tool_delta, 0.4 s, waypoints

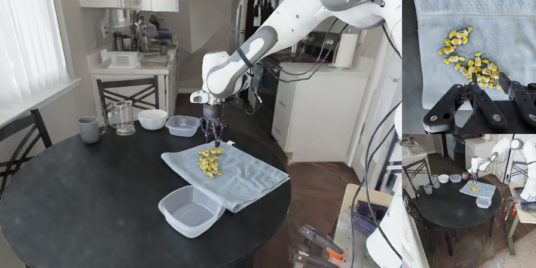R 57 449 922, 2 100 0, 66 -1 -75, 44. Camera 550, 1 41 91, 100 -2 0

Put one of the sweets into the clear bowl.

R499492506501499498501
